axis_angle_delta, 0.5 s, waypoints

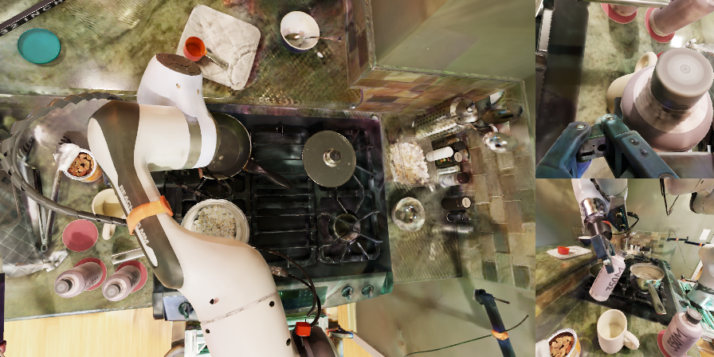R 510 370 223, -51 32 -80, -12 89 44, 63. Camera 444 216 929, 13 -23 -96, -1 -97 23

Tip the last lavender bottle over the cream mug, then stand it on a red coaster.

position: -0.9 5.8 -2.5; rotation: 0.82 -0.41 0.41 27.7; gripper: 2.4
